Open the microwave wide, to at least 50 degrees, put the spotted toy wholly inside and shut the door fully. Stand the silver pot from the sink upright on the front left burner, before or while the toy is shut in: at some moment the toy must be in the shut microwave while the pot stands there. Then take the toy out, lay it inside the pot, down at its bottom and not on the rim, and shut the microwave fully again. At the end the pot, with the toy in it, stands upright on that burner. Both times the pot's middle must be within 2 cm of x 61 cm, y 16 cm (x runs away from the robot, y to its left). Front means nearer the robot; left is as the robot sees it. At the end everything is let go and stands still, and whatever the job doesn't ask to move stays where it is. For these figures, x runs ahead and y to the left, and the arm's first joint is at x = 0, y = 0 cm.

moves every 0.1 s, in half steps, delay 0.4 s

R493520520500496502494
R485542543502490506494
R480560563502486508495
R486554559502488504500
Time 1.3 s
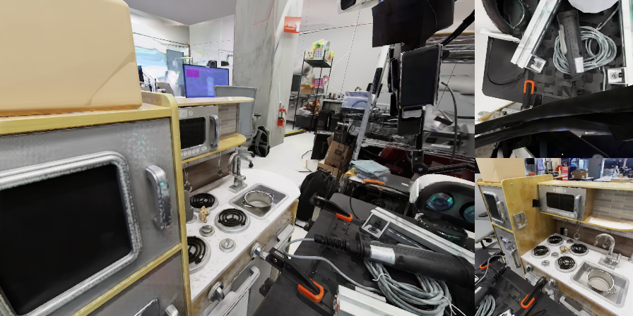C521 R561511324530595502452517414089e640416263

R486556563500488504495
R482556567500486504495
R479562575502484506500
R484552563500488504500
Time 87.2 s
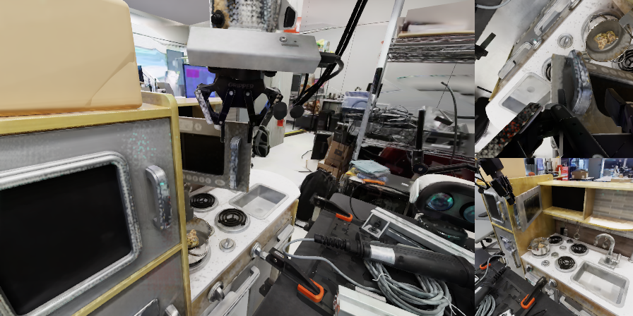C521 R498524342497595532400499495046e597405286

R492514490498504502480
R492510490498502504483
R492506490498502504493
R494506490
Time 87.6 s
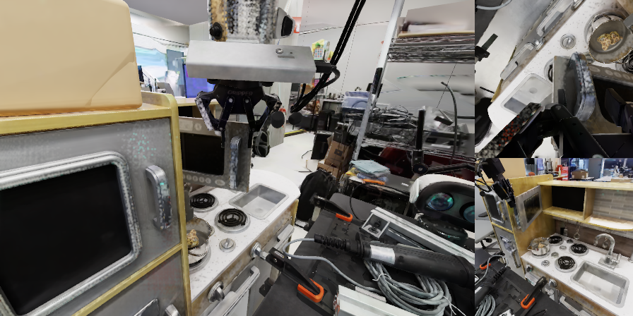C521 R499526343499595532400500496045e596405289

R494506490
R494506492
R498506494
R500504496
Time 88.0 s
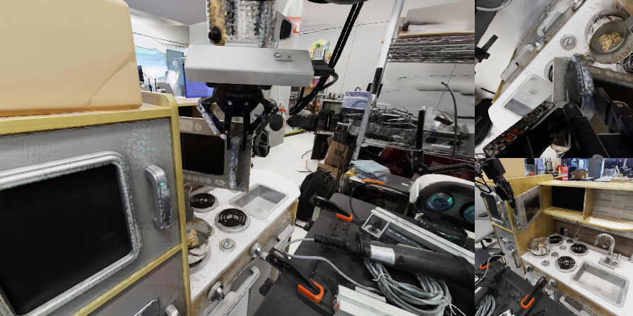C521 R499527343499595532400500497026e595405290

R502502496
R502502498
R504500498500500500473
R504500498500500500473
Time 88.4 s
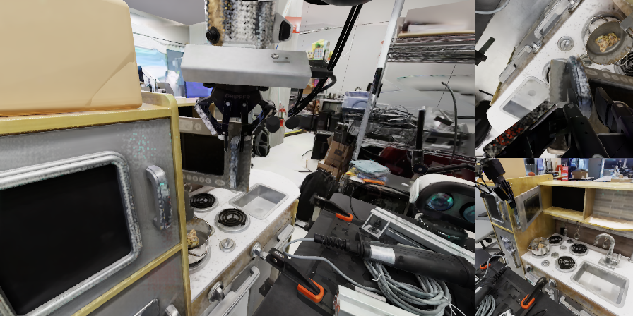C521 R498527342498595531400499497026e595405290

R502500498500500500476
R498498498500500500481
R498498498500500500481
R498498498500500500481
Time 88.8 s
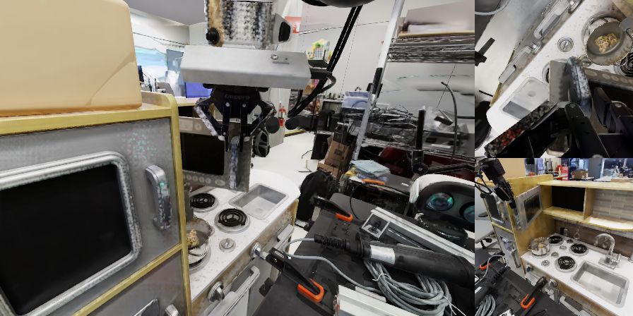C521 R498528342498595531400499498022e595405290

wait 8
R505498522500488500490
R514498546500478500490
R519498575500466500490
R521498593500458500490
R517498589500460502490
R511498594500460502490
R507498596500458502490
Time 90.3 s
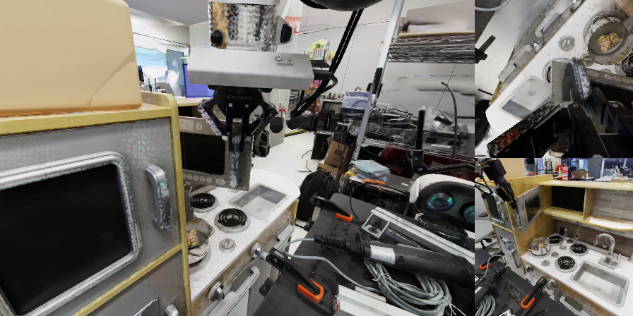C521 R499528345498595531400499494019e595405290

R503498588500462500490
R497498592500460500490
R493498596500458500490
R491498590500460500490
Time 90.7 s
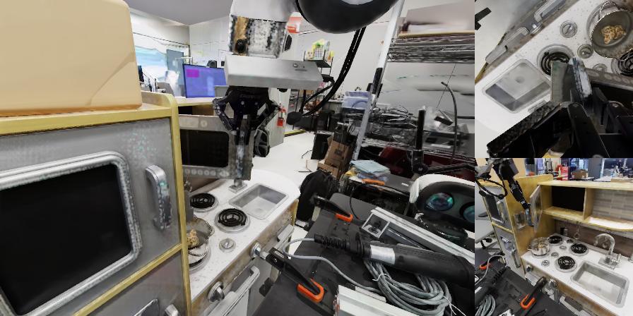C521 R502528357492595530403499476019e596405293

R485498597500458498490
R479498599500456498490
R477498593500460498490
R471498595500458500490
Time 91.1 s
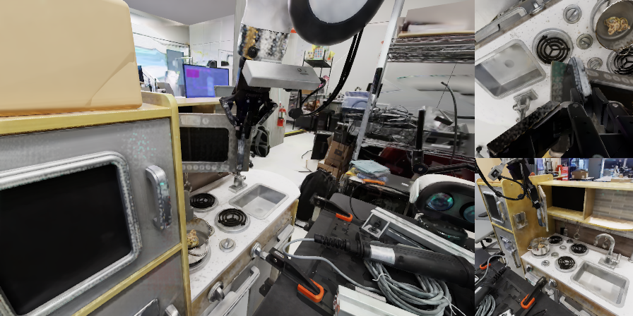C521 R502528369486595528409499459019e594406299

R465498597502456500490
R463498591502458500490
R457498594502456500490
R449498596502454500490
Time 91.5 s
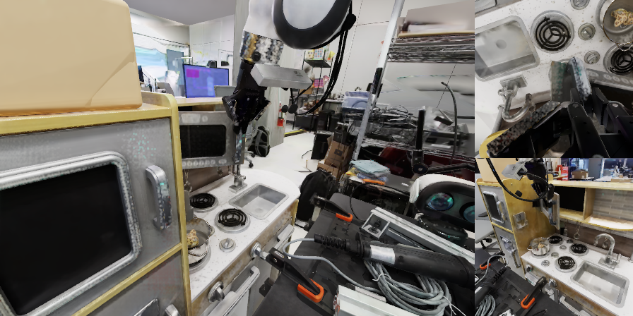C521 R501528382481595525418499443019e592407306

R451498586500458500490
R447498582500460498490
R448498572498462498490
R450498564498466498490
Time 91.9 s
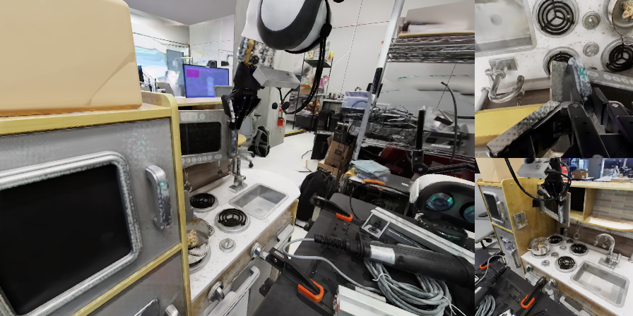C521 R497528394477595522429499429019e589410315

R454498554496468498490
R465498537496476498490
R469498529496480498490
R473498523496482498490
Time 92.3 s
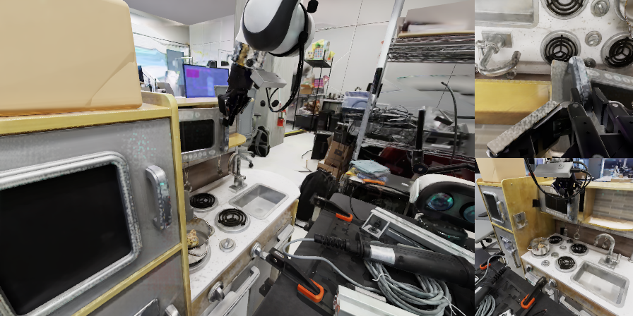C521 R491528405473594519443500418019e586415324

R475498521496484498490
R477498519496484498490
R479498517496486498490
R478498515496486498490
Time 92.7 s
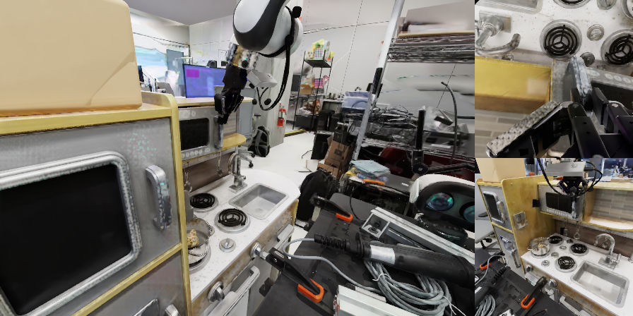C521 R486528411472595516451500413019e584418329

R478498515496486500490e501520532
R482498511496488500490e503518528
R486498506496490498490
R486498506496490498490
